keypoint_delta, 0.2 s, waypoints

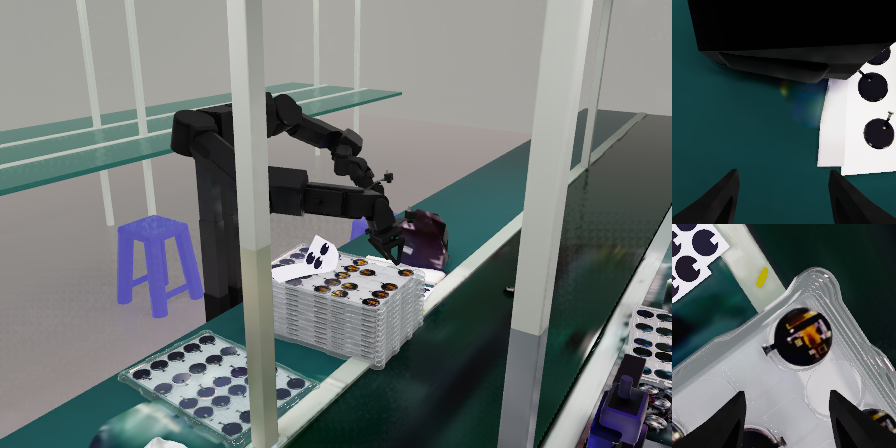R 153 657 1529, 31 95 7, 41 -7 -91, 50. L 153 695 2051, 47 86 -21, -40 -1 -91, 56. Camera 861, 0 34 94, 100 0 0

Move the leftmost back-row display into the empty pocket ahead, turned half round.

R512506498513496509505500496 L500500500498500496502500504
